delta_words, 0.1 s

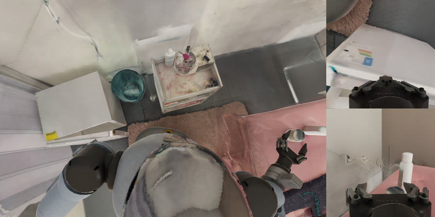R 578 721 -12, 67 25 70, 72 0 -69, 81. L -469 1169 -36, -17 93 33, -90 -1 -44, 0. Camera 1684, 0 99 16, 100 0 0

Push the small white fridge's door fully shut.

R left 1 up 6 away 2 tipright 1 close 1 L left 2 away 25 cw 1
